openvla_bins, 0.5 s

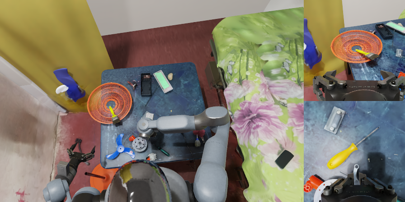R -14 231 1240, 5 34 94, 98 15 -11, 12. L -370 244 1057, 14 -49 86, 98 17 -6, 103. Camera 1287, -2 -40 -92

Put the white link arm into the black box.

129 126 126 128 128 128 0 128 128 128 128 128 128 255
